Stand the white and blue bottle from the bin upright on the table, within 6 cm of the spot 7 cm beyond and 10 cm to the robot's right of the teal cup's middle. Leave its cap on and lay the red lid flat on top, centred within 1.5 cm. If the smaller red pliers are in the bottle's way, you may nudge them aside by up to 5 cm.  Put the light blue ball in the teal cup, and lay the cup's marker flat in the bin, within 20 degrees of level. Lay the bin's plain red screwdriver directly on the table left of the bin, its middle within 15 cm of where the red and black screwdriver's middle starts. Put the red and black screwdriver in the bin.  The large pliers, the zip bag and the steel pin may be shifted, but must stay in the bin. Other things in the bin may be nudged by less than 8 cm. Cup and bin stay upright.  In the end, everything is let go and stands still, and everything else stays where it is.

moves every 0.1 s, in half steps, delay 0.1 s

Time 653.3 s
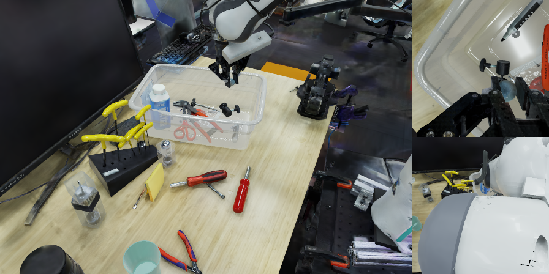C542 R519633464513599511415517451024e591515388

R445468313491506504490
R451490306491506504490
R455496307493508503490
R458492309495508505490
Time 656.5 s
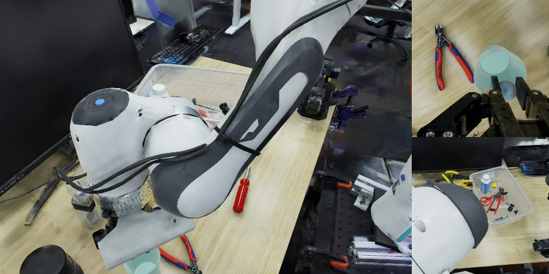C542 R469646331499600500412499453024e570524362

R503500503
hold
hold
hold
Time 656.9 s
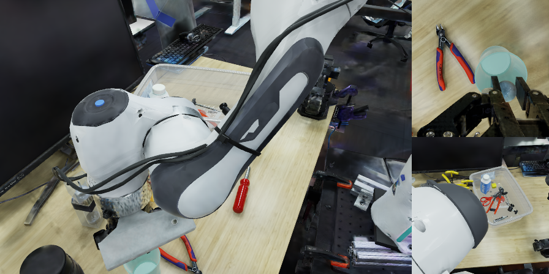C542 R469646331500600500412500453024e569524362

hold
R499522504
R499546506
R499566506
R497578505
R493574504
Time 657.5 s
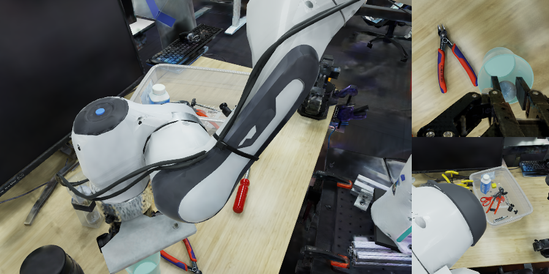C542 R470652332502600501412502453024e567526362

R491566502
R491554502
R490544500
R490530500
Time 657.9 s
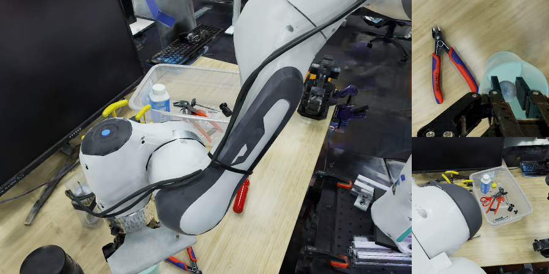C542 R470660332502600500412502453024e564529363

R490518498
R490510498
R490508498
R490506498499500504514
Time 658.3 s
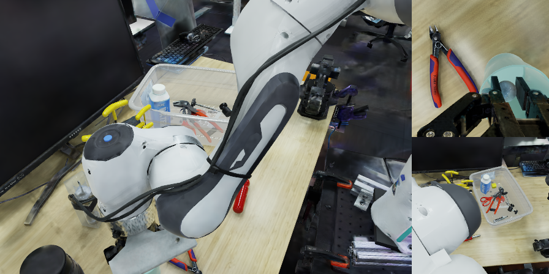C542 R470662332502600500412502453024e563530363

R490506498499500504505
R492506498499500504505
R494506499
R499504498
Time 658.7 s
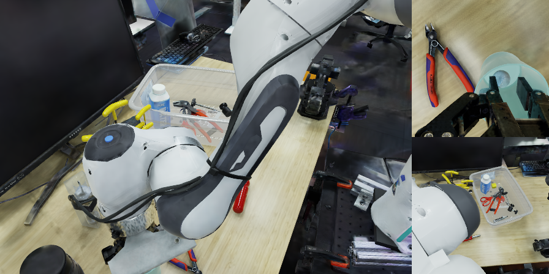C542 R469662332500600500412500453029e563530363

hold
hold
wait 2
R502472500
R502446500
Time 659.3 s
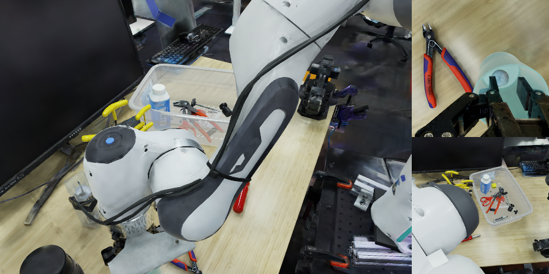C542 R469662332500600500412500453029e563530362

R502406500
R506376501
R512340511
R518320519501496496500
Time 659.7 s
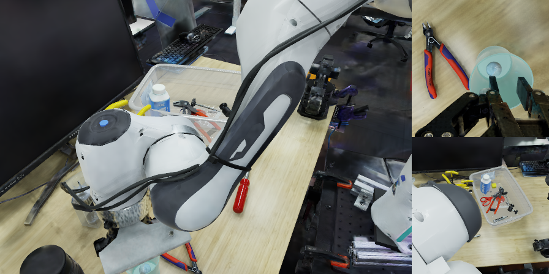C542 R466650332498600500411498455029e568525362

R519340568501494494500
R520370616501494494500
R518420660499494494500
R516460685499494494500
